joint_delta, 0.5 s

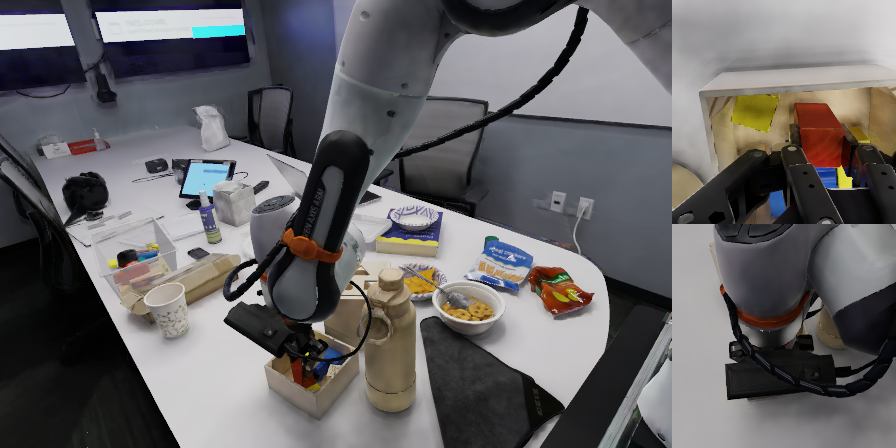R joints 27 43 -1 -116 -1 160 107, 514 257 50, 0 0 -100, 99 16 0, 29. Camera 40 512 607, 71 -55 -44, -65 -76 -8

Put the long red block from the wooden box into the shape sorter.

R506439497457506479499471
